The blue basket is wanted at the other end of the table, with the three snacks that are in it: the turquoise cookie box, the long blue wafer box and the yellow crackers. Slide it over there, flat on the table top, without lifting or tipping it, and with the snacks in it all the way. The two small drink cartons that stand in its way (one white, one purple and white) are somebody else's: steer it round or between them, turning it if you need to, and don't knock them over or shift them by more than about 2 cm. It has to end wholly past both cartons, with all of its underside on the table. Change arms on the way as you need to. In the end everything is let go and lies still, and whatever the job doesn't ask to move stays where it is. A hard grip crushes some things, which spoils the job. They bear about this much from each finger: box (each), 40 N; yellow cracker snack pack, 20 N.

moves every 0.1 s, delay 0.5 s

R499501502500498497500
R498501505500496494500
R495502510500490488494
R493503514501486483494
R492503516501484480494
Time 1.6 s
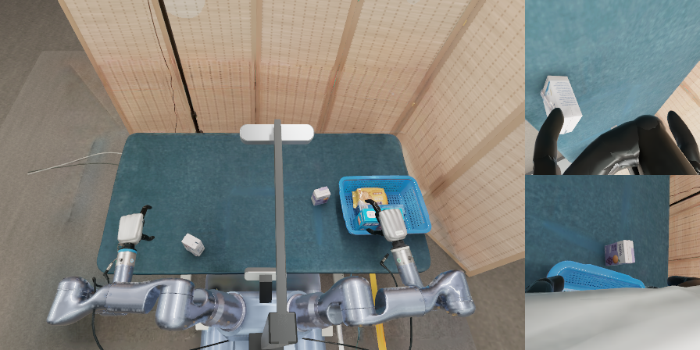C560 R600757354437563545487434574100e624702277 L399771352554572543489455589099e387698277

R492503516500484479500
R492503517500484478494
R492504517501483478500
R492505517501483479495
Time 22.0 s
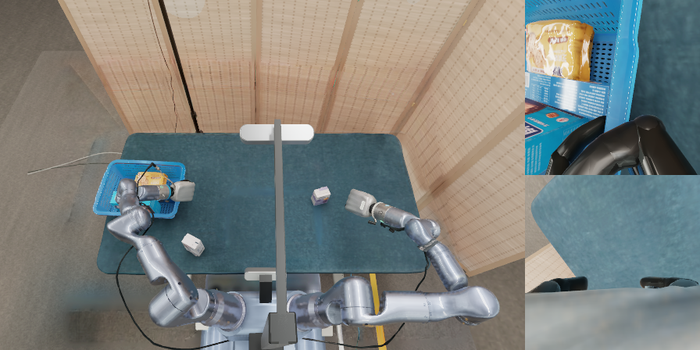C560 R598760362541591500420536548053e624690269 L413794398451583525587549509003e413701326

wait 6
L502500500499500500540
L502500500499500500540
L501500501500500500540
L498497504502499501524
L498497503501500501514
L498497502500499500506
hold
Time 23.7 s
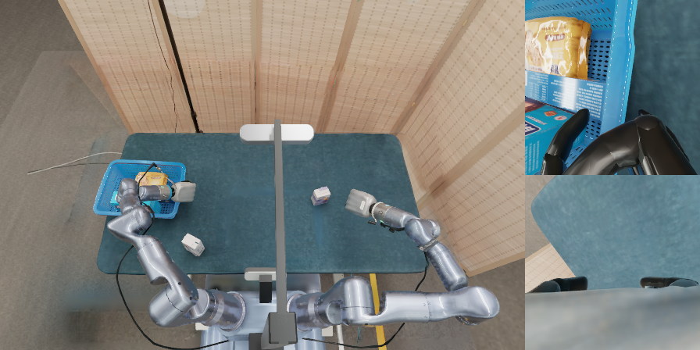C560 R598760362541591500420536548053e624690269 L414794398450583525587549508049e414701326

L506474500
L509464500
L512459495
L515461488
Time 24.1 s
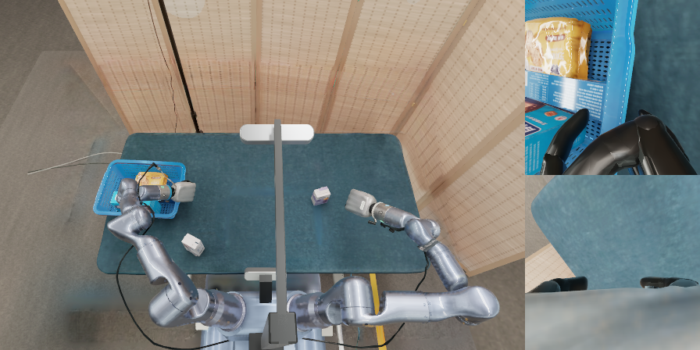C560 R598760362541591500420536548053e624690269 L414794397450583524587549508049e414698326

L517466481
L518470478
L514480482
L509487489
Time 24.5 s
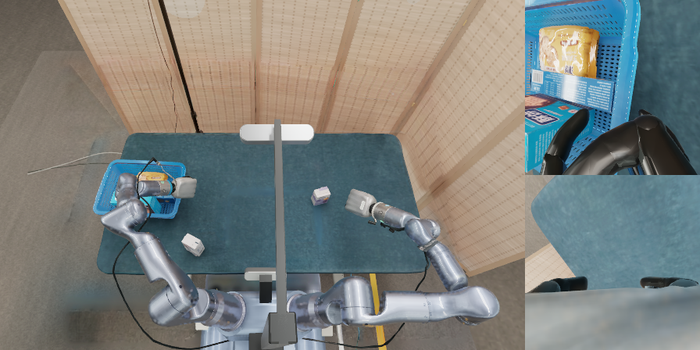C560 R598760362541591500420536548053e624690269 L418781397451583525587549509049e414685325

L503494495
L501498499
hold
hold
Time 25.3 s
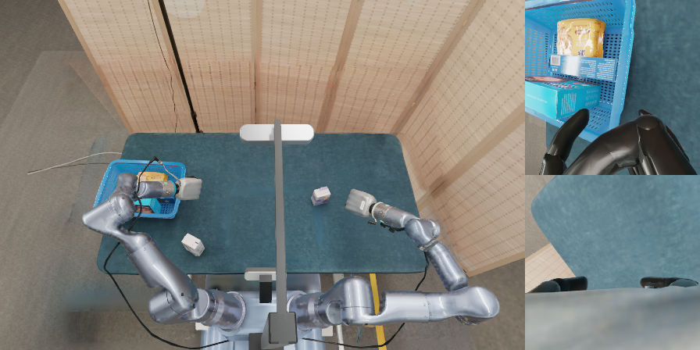C560 R598760362541591500420536548053e624690269 L425768387450583524587549509049e416666319

hold
hold
hold
hold
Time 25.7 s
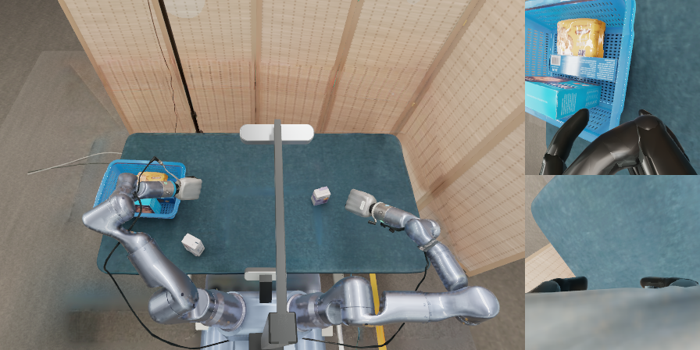C560 R598760362541591500420536548053e624690269 L425768387450583524587549509049e416666319

hold
hold
hold
hold
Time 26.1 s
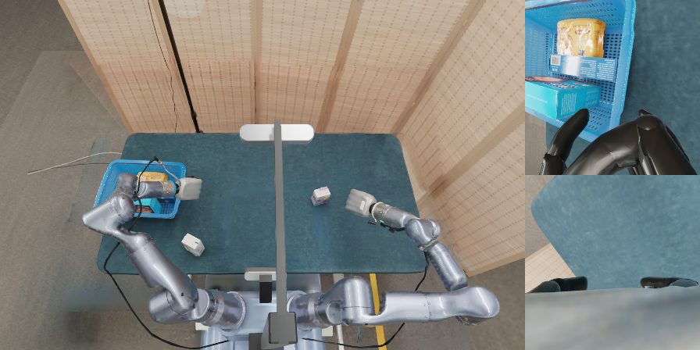C560 R598760362541591500420536548053e624690269 L425768387450583524587549509049e416666319

done
